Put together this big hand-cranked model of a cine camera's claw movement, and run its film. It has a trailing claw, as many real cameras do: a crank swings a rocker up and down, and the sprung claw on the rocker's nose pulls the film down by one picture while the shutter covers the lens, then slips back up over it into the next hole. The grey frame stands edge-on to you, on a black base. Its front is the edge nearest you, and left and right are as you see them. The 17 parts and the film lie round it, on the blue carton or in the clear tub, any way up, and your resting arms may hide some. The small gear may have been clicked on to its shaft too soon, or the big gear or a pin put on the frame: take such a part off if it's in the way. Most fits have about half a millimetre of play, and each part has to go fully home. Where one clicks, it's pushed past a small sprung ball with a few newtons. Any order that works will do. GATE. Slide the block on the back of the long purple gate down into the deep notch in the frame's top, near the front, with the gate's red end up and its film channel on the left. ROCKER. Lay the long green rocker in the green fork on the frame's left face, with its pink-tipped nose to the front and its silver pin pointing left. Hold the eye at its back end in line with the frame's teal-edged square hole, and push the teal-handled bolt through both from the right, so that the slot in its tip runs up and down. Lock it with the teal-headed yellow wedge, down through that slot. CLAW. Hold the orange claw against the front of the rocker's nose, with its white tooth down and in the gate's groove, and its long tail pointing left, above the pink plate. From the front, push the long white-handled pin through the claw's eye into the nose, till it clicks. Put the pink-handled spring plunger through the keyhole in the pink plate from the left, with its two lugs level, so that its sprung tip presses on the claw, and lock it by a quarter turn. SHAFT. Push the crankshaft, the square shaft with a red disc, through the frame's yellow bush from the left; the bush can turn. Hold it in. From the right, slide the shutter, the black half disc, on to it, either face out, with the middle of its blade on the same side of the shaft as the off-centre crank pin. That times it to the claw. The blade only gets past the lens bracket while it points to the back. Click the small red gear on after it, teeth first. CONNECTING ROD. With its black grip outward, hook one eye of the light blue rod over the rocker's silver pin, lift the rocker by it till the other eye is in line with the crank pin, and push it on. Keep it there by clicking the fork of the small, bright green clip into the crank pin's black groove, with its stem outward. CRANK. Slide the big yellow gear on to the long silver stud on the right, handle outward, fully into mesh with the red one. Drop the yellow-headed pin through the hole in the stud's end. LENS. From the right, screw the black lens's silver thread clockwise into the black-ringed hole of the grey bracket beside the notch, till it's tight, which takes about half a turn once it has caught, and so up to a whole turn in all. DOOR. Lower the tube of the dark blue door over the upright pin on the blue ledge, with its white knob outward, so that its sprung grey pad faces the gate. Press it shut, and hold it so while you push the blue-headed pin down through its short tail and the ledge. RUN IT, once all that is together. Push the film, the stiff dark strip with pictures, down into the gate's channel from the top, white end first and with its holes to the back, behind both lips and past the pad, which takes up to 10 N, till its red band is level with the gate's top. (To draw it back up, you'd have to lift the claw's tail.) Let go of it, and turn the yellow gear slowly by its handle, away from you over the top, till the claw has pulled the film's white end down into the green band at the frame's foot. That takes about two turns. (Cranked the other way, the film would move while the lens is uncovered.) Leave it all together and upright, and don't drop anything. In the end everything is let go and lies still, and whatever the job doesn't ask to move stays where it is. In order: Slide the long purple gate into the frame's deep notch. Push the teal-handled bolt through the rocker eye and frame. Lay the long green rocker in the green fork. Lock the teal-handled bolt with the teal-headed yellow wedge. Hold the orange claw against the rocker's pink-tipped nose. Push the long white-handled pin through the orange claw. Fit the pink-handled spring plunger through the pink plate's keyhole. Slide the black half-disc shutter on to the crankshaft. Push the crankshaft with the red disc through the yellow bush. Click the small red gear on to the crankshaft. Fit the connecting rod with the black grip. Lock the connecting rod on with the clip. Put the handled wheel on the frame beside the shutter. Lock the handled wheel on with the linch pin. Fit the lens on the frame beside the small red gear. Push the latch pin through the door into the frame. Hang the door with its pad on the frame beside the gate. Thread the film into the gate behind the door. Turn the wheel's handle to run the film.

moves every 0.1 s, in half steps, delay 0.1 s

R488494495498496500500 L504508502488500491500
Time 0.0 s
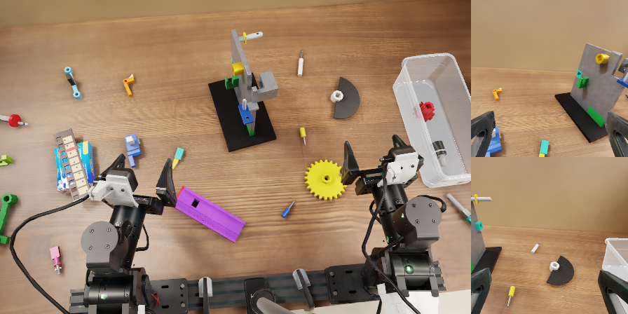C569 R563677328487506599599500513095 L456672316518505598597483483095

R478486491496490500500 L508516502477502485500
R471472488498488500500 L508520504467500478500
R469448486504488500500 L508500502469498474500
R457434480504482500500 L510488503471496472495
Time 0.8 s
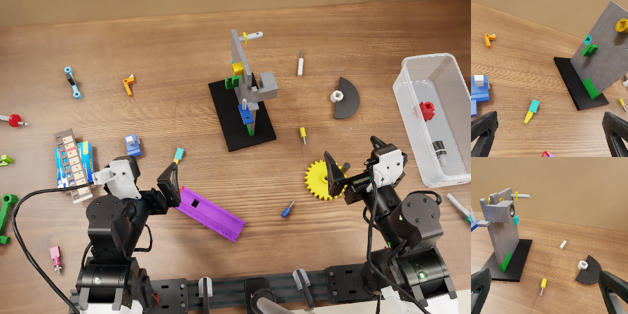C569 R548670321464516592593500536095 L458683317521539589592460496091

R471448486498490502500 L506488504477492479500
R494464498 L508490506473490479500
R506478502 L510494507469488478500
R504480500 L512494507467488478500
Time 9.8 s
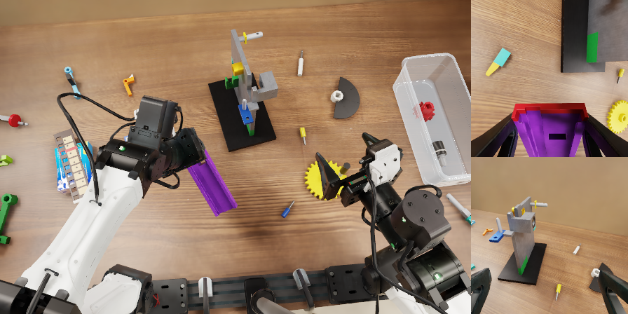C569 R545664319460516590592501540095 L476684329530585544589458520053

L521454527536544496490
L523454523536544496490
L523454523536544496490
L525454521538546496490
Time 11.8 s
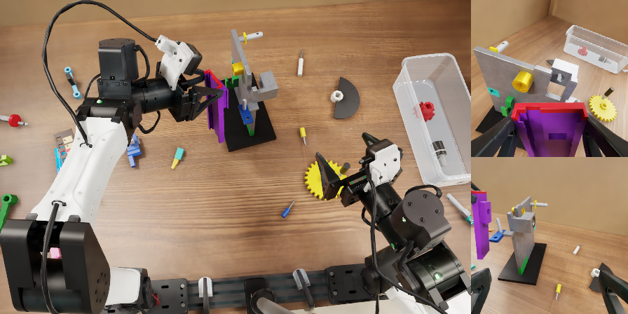C569 R545664319460516590592502540095 L488657351584537540548485413053

L525442513538538494490
L526454505530528494490
L524462499522520495490
L524464501516516495490
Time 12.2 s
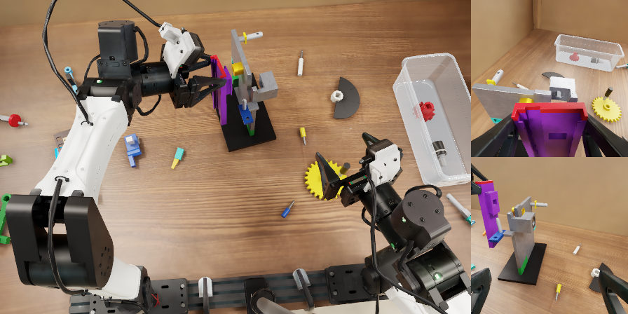C569 R545664319460516590592502540095 L490654353589531533536496407053

L526464505516516495490
L528466503516516495490
L524470503514514495490
L520470501512512495490
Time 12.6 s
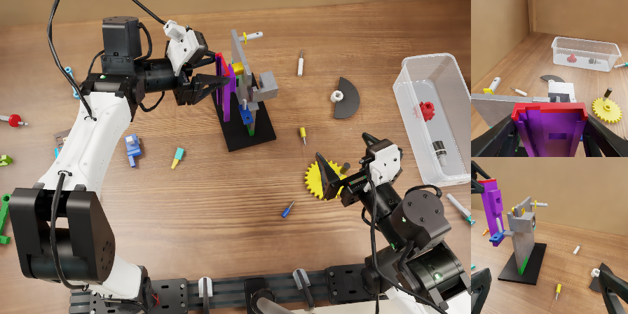C569 R545664319460516590592502540095 L493654354590530531533498406053

L514468501512510497490
L512468501512508497490
L512470501510508497490
L512472499508508496490
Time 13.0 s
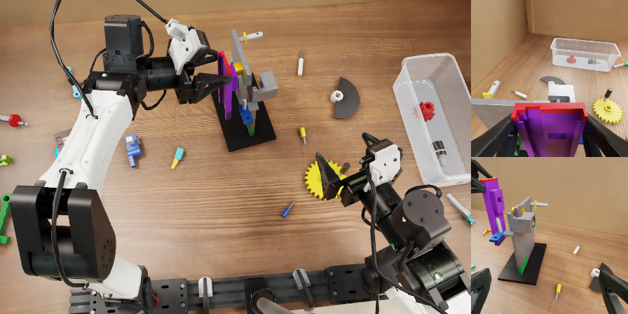C569 R545664319460516590592502540095 L493653354591529530532500405053

L510478499508506496490
L506488498504504496490
L502496498
hold
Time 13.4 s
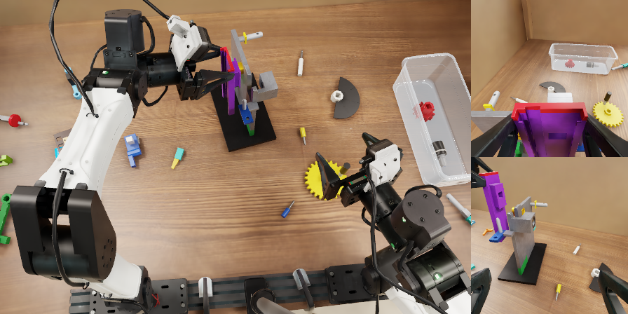C569 R545664319460516590592502540095 L494650354592527528529503404053

hold
hold
hold
hold
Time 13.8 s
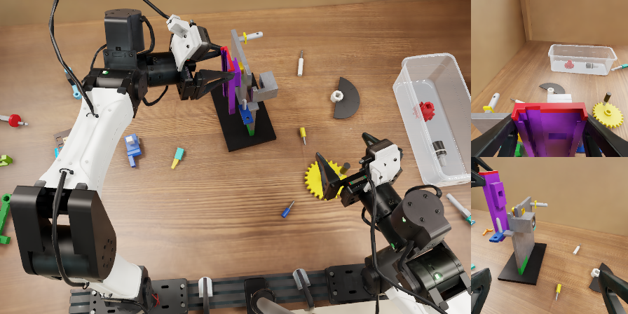C569 R545664319460516590592502540095 L494650354592526528529503404053

hold
L506500500
L512496503498502500490
L518498505
L520498507
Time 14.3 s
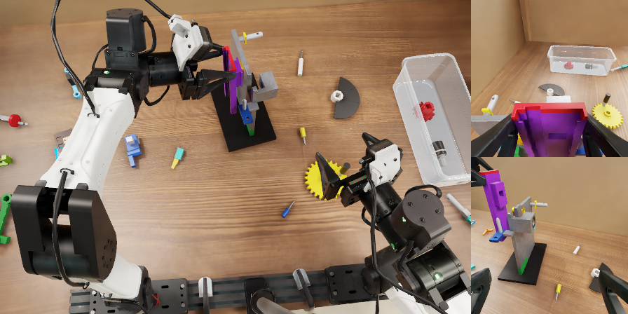C569 R545664319460516590592502540095 L496650354593526527527503404053

L520496509
L519494513
L513496513
L511498513
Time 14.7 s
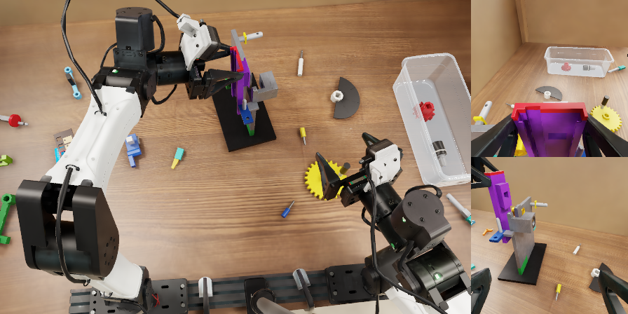C569 R545664319460516590592502540095 L499650354593526526526503403053

L511496513
L513498513
L513498513
L515498511
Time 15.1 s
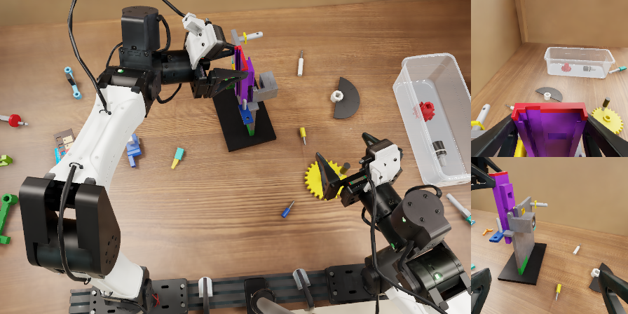C569 R545664319460516590592502540095 L501650355593526526526503403053

L513498511
L507496510
L504498508
L502496508
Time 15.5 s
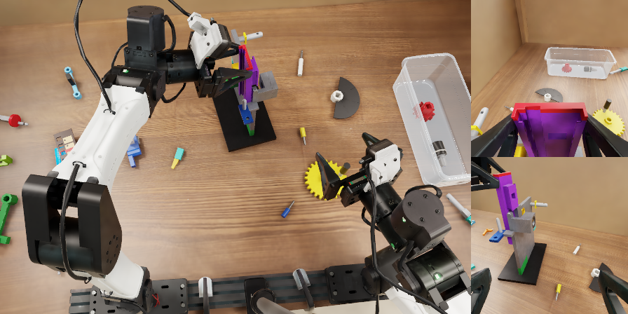C569 R545664319460516590592502540095 L503650355593526526526503404053

L502496508
L502496508
L502496506
L500498504
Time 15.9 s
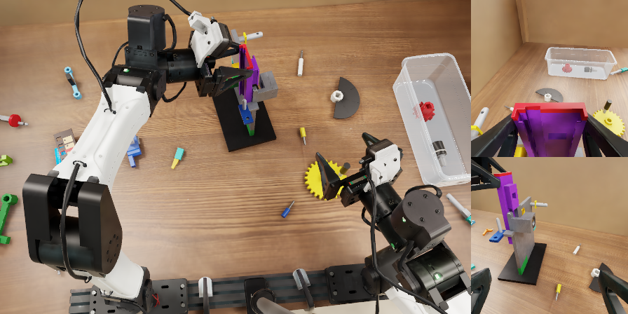C569 R545664319460516590592502540095 L503650356593526527527502404053

L500498504
hold
hold
hold
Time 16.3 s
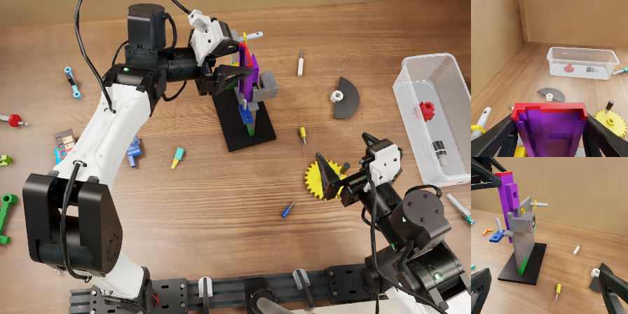C569 R545664319460516590592502540095 L503650356592527528528502404053

hold
hold
L500502498502500500508
hold
L500504498
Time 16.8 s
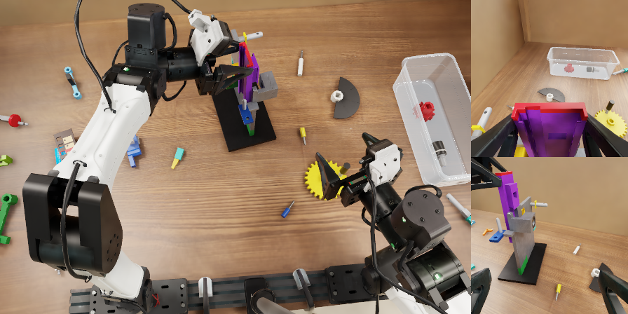C569 R545664319460516590592502540095 L503650356592527528528502404053

L500506498
L500508498
L500510496
L500512496
L500514496
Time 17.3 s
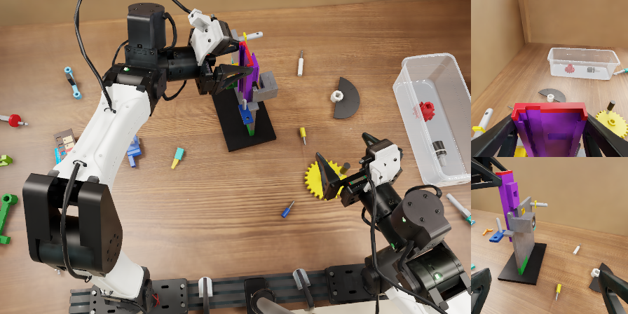C569 R545664319460516590592502540095 L503649356592526528528504404053

L498518496
L498520496
L498522496
L498522496
L498524496
L496528496
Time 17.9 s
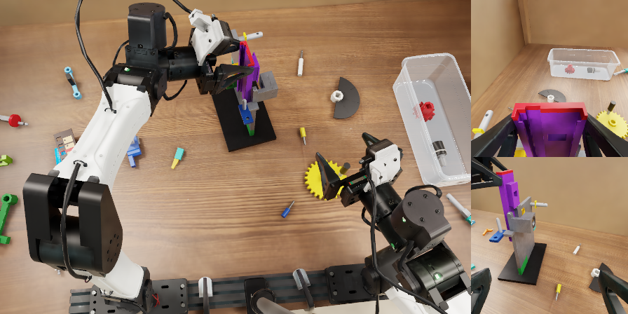C569 R545664319460516590592502540095 L503649356593526528528504404053

L496530496
L496534496
L496538498494496502500
L496542498494496502500
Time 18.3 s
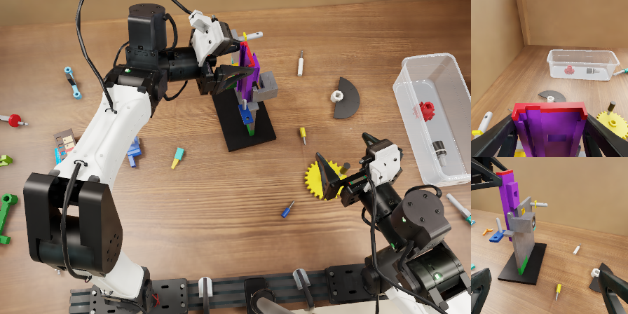C569 R545664319460516590592502540095 L504649356593524527527505404053

L494546498494496502500
L494548500494496504500
L494550500492494504500
L494550500492494504500
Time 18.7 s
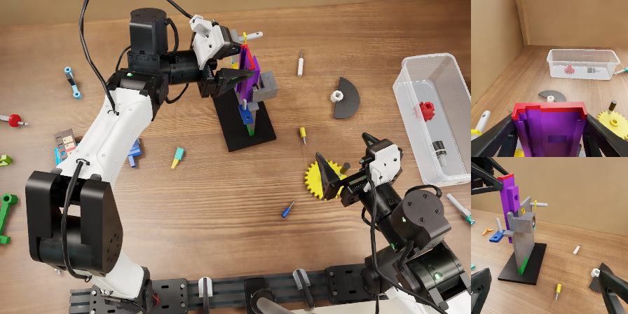C569 R545664319460516590592502540095 L504651356593524527527506404053

L492556500492494504500
L492560500490494505500
L492560500490494505500
L492566502488494507500
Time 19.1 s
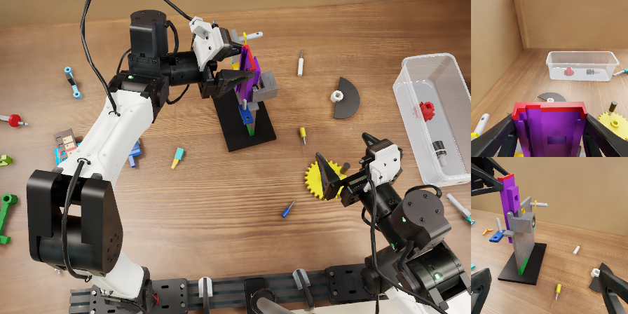C569 R545664319460516590592502540095 L504651356594522527526507404053

L492572502488492507500
L492572502488492507500
L490578503486492507500
L490582503484490509500
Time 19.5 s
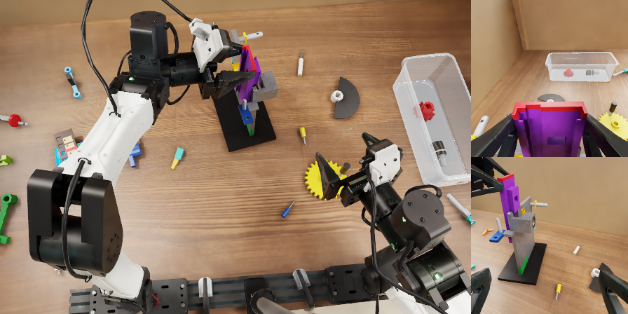C569 R545664319460516590592502540095 L504651355594520526525509403053

L490588503484490509500
L500500500500500500500
hold
hold
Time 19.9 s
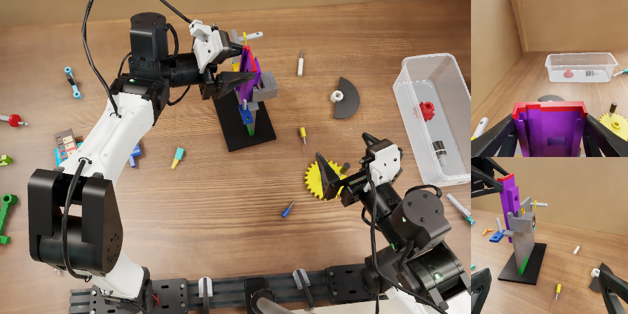C569 R545664319460516590592502540095 L504651355595520526524509403053

L498504502
L498504502
L496500502496496502490
L494494502494494506490
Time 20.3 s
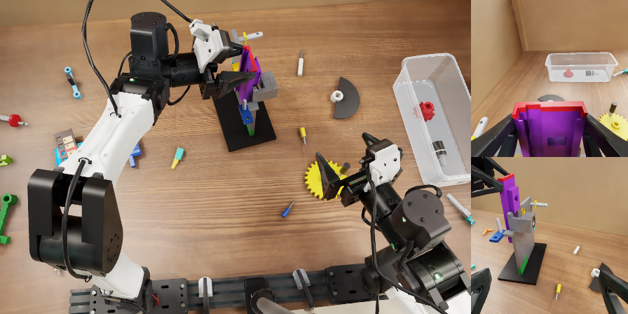C569 R545664319460516590592502540095 L504651355595520526525508403053

L490490505492492506490
L486484505494492506490
L480484507496490506490
L480486505498492504490
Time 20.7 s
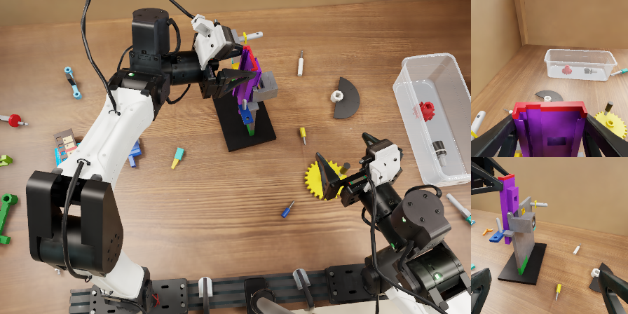C569 R545664319460516590592502540095 L505651355593525526526502404053

L482492505502492504490
L482496505502494502490
L484498505502494502490
L484498505502494502490
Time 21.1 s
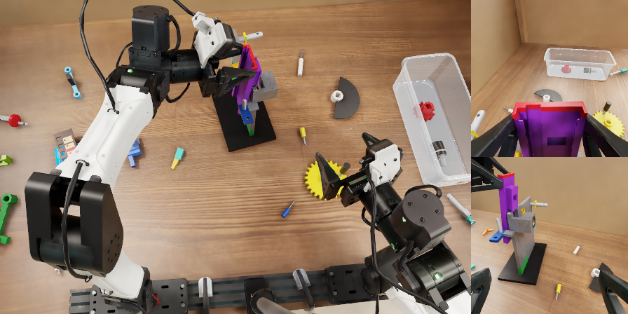C569 R545664319460516590592502540095 L505650355593526526526502404053

L482500505502494502490
L484502505502494502490
L484502505502494502490
L484504505502494502490
L484504505502494502490
L482506505502494502490
L484506505502494502490
L484506505502494502490
L482506505502494502490
L482506505502494502490
L484506505502494502490
L484506503502494502490
L486508501
L498506496
L502506496
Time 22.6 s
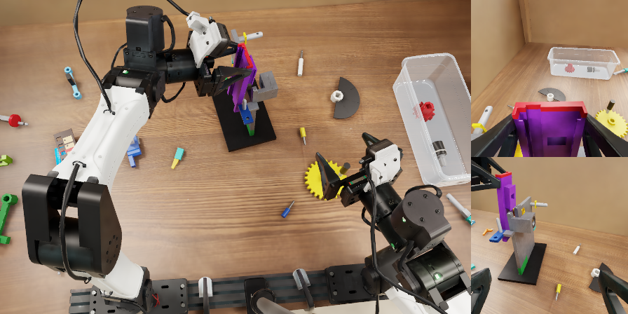C569 R545664319460516590592502540095 L502650356592526528529503404053

L504504498
L504500498
L504496498
L504496498
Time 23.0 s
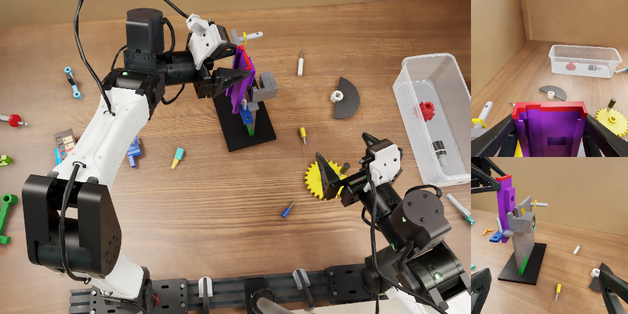C569 R545664319460516590592502540095 L502652356592527529530503405053

L504496498
L504496498
L504496498
L502496498
L502496500
L502496500
L502496500
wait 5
L502496500503502490508
L502496498503504482500
L504500494503508476500
L504500492501508474500
L502508494495506484500
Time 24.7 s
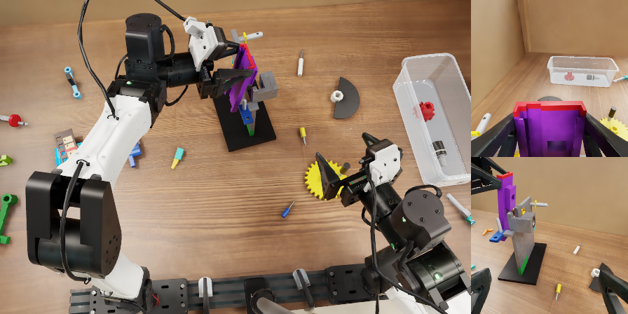C569 R545664319460516590592502540095 L503649355596512527526507404053

L498522498486502493500
L496532502484500497500
L496534502486500499500
L496538502484502499500
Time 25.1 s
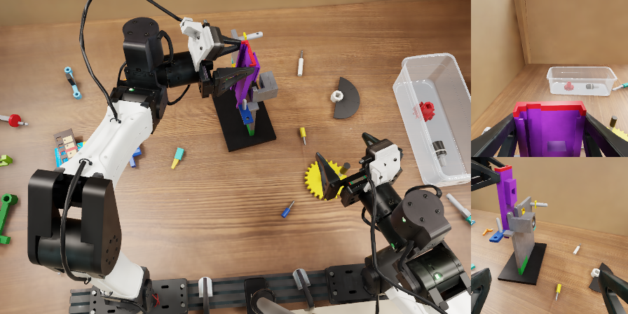C569 R545664319460516590592502540095 L503647355596509527526507404053

L496538502486502501500
L496538502486502501500
L496538500486502501500
L496540500486502501500
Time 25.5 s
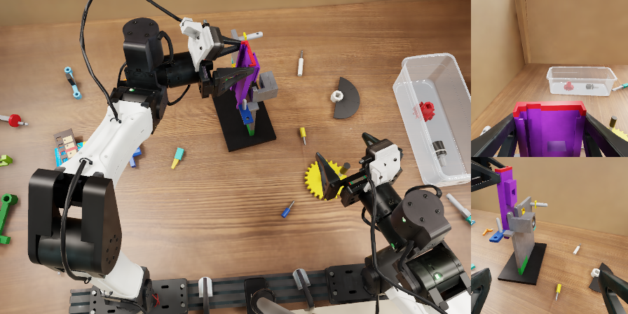C569 R545664319460516590592502540095 L503648355596509527526506404053

L496540500486502501500
L498536498488502499500
L498528498490502499500
L498524498490502499500
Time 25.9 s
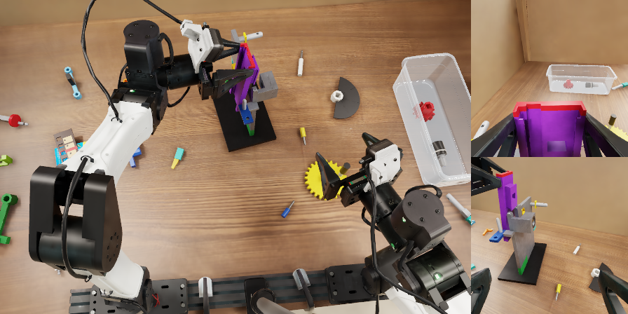C569 R545664319460516590592502540095 L503650356596510527527504404053

L498522498492502500500
L498520498492502500500
L500520498492502500500
L500518498492502500500
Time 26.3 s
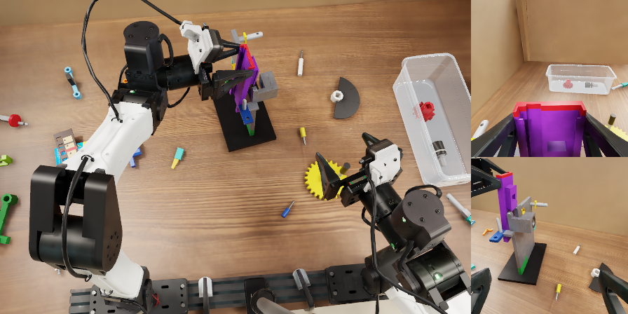C569 R545664319460516590592502540095 L503650356596510527526504404053

L500518498492502502500
L500518498492500502500
L500516498494500502500
L500516500
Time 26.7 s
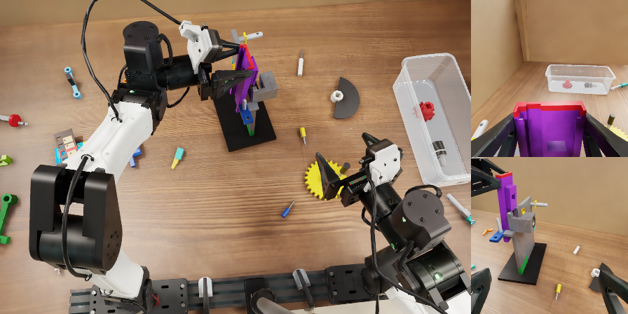C569 R545664319460516590592502540095 L503650355596509526526504403053

L502516500
L502514500
L500502500498500500490
L498492502500500500490
L500492502
L500492502
L504490498498500500490
L506486494494500502490
L506486494
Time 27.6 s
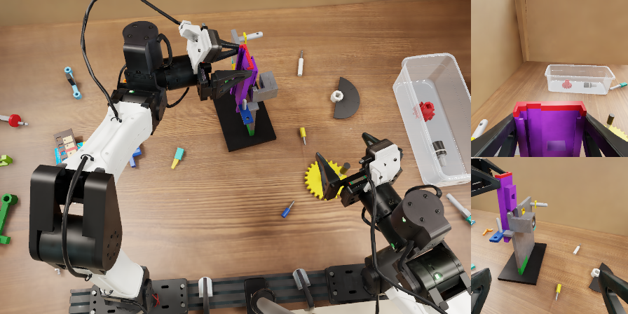C569 R545664319460516590592502540095 L503650355596510526526502403053

L506488494
L504492496
L502492498
L502494498
L502496498
L504498498
L504498498
L504500498
hold
L504502498
L502502496
L502502496
L502502498
L502502496
L504502496
L504502496
L502502498
L502502498
L498500500503500484490
L494498502508500468490
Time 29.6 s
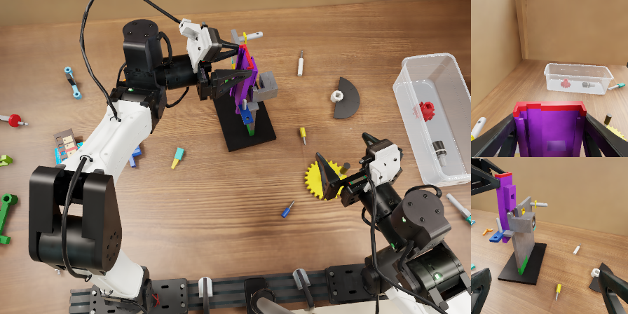C569 R545664319460516590592502540095 L503650355596508526526504403053

L496500500495500474490
L496494502481498485490
L496482504488498493490
L498478500
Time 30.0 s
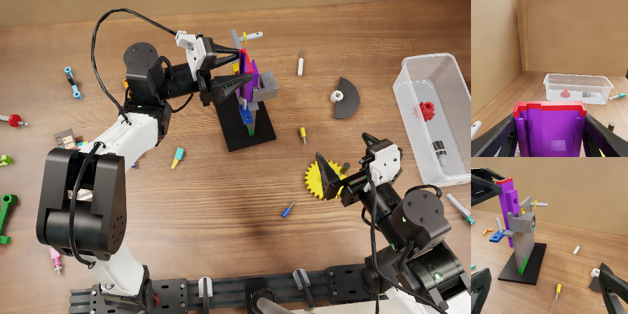C569 R545664319460516590592502540095 L503653356597499526526498403053

L498474498
L498472496506500496490
L498472496506500498490
L498476496
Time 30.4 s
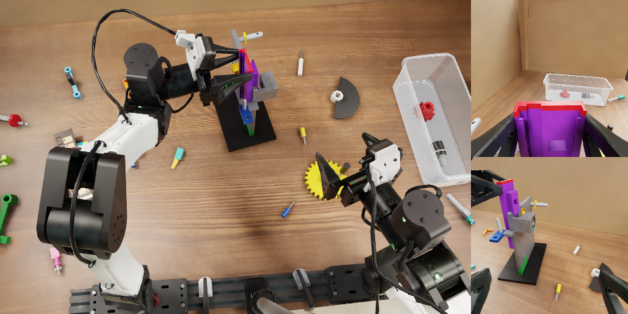C569 R545664319460516590592502540095 L503653356596498526526498404053

L498476498
L498476498
L498476498
L498478498
L500484500504500498508
L502492502502500498500
L502500504500500500500
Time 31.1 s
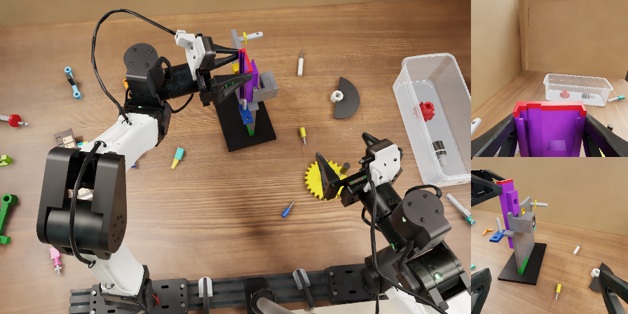C569 R545664319460516590592502540095 L502653356596498527526497404053

L502500504
L504500504
L502496500504500498500
L500494498508502498500
L500496498506502498500
L500504498
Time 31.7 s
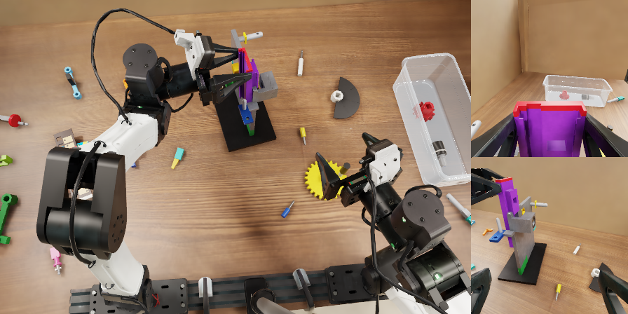C569 R545664319460516590592502540095 L502652355597497526526498403053

L502508500
L502510500
L502512502
L502512502502502502500
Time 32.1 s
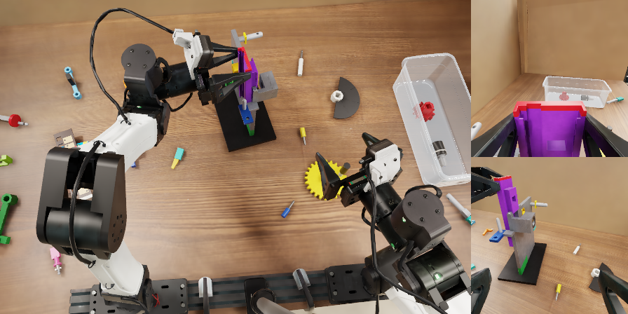C569 R545664319460516590592502540095 L502652355597497525525498403053

L506514502
L510514501
L512514501
L512514501502500502500
L510516501
L508516500502498502500
L504518502502496502500
L498518502
L498520502
L500520502
L500520502
L500520504502500502500
L506520502
L510520499
L510522499
L510522499
L508522500
L508522500
L508522500
L506520502
L506520502
L504520502
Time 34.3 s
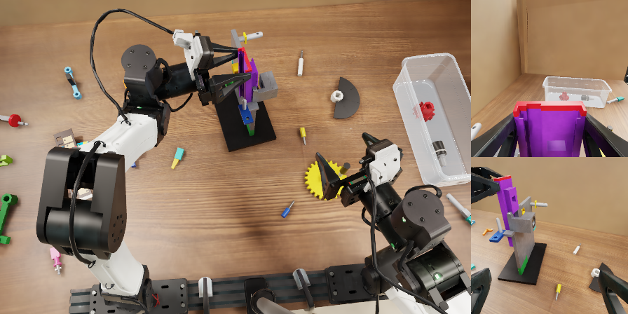C569 R545664319460516590592502540095 L502652355597496525525500403053

L504518504
L502516504
L502512502
L500506502
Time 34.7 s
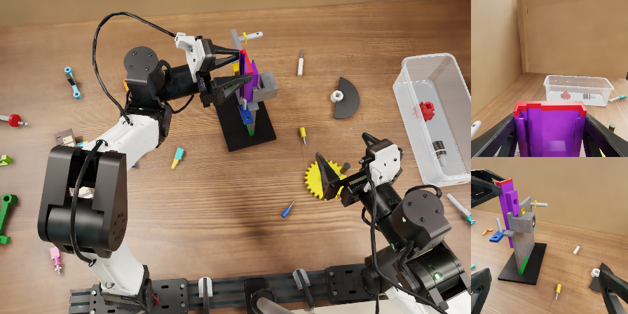C569 R545664319460516590592502540095 L503655355596498526526499404053

L500490500
L500488500
L500488500
L500488500
L500488500
L500488500
L500488500
L500488500
L500488500
L500488500
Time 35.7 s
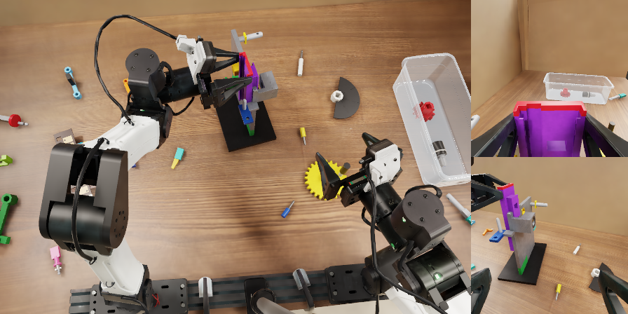C569 R545664319460516590592502540095 L503656355596498526526499404053

L500488500
L500490500
L500492498
L500492498
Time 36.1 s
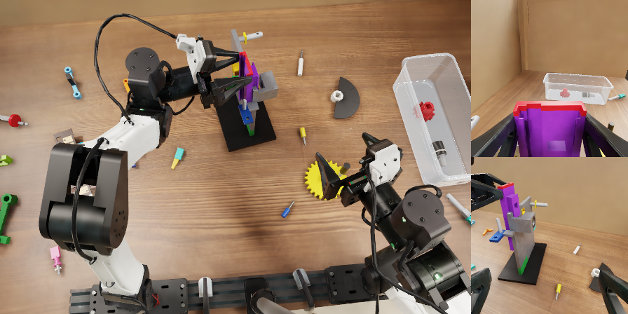C569 R545664319460516590592502540095 L503655356597498526526498403053

L500496498
L500500498
L500502498
L500504498
L500506498
L500508498
L500512498
L500516498
L500522500
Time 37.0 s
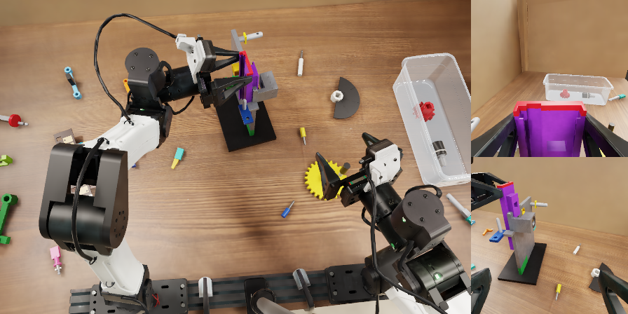C569 R545664319460516590592502540095 L503655355597497526526500403053

L500528500
L500536500
L500542502
L500544502
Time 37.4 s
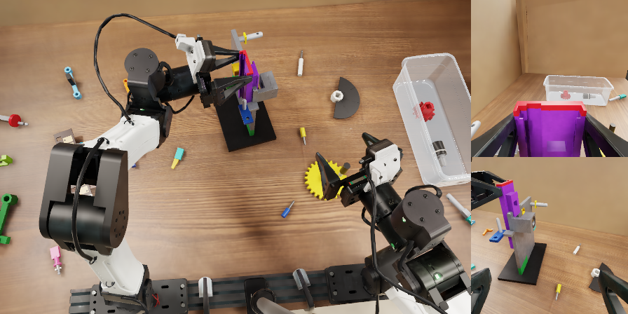C569 R545664319460516590592502540095 L503654355597496525525501403053

L500550502
L500556502
L500554502
L500560502494500502500
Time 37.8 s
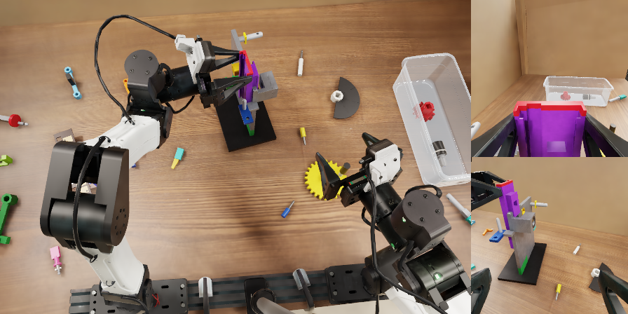C569 R545664319460516590592502540095 L503654355597495525525502403053

L500566502494498502500
L500566502492498502500
L500572504488498503500
L500576504486498503500
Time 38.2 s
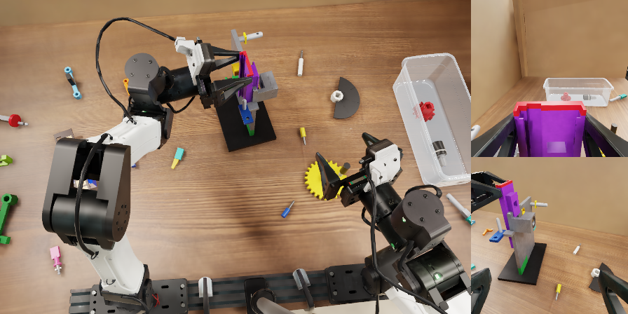C569 R545664319460516590592502540095 L503655355597493524524505403053

L500576504486496503500
L500580506486496505500
L500584506484496505500
L500584504484496505500
